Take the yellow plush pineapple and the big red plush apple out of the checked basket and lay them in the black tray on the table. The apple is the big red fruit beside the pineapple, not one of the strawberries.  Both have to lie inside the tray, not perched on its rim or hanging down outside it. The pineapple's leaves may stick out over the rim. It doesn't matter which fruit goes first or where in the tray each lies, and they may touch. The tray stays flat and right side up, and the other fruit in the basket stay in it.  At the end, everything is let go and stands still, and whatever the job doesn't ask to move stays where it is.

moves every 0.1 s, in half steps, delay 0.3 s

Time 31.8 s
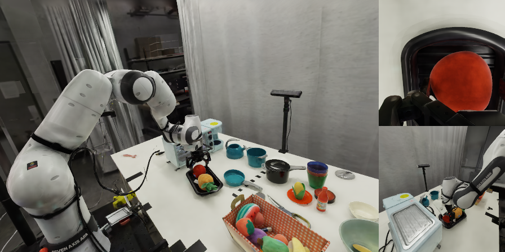C519 R488651467499600499594501533088e441507394

R484398477
R484376477
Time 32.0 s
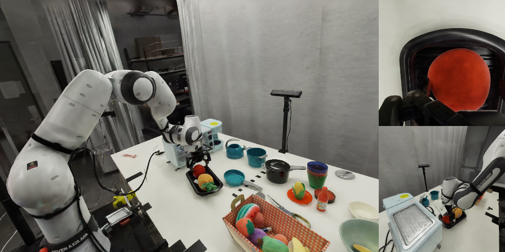C519 R488651467500600500594500533088e441506394

R482378478
R478390477497504505500
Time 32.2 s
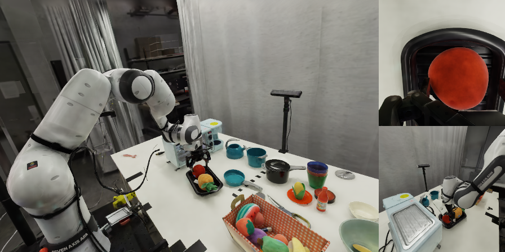C519 R488646467501600501594499533088e440503393

R477422481498504507500
R480452485498504509500
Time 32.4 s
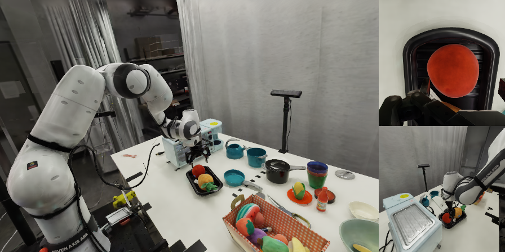C519 R489638468503600501594497534088e438499391

R482472488499504511500
R486482493499504511500
